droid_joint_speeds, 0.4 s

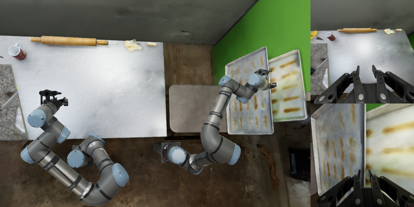R joints -120 -110 -79 -49 47 -42, 462 -988 395, -1 -78 -62, -1 -62 78, 29. L joints -46 -54 -110 -87 71 40, 372 404 418, 45 -2 -89, 0 -100 2, 46. Camera 158 5 1632, 15 -14 -98, -2 -99 14

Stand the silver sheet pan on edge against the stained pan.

[0.05, 0.08, -0.02, -0.11, -0.03, 0.06, 0.66, 0.00, 0.00, 0.00, 0.00, 0.00, 0.00, 0.47]
